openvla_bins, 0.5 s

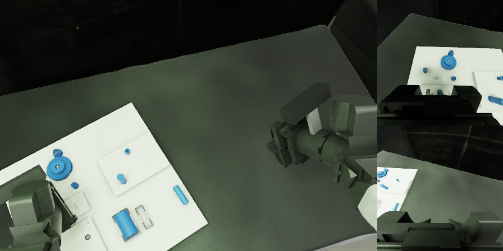R 196 34 671, -46 -27 84, 80 -54 26, 48. L -290 198 692, -37 -17 91, 83 -49 25, 23. Camera 754, 0 -43 -90

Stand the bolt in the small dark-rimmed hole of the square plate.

128 128 128 128 128 128 164 142 95 99 124 138 146 122
